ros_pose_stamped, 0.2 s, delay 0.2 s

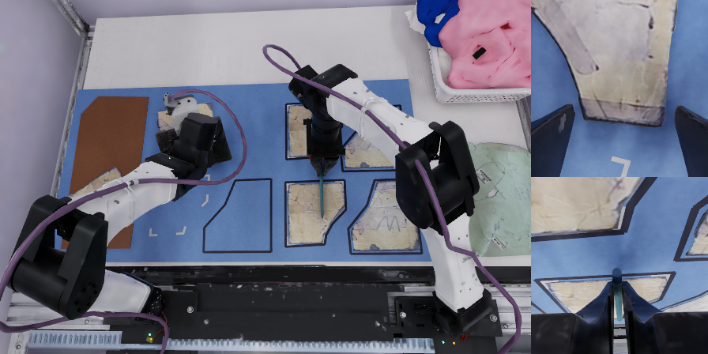R 311 -59 30, -11 1 -99, 0 -100 -1, 6. L 354 225 32, 66 20 -72, 29 -96 -1, 88. Camera 4 6 849, 33 7 -94, 3 -100 -7
right_pose: {position: {x: 0.3109, y: -0.0595, z: 0.0301}, orientation: {x: -0.998, y: -0.003, z: 0.057, w: 0.005}}
right_gripper: {position: 0.0059}
left_pose: {position: {x: 0.3540, y: 0.2253, z: 0.0318}, orientation: {x: -0.918, y: -0.134, z: -0.369, w: 0.057}}
left_gripper: {position: 0.0883}

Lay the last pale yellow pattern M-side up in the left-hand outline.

right_pose: {position: {x: 0.3073, y: -0.0622, z: 0.0206}, orientation: {x: -0.998, y: -0.002, z: 0.062, w: -0.003}}
right_gripper: {position: 0.0284}
left_gripper: {position: 0.0886}
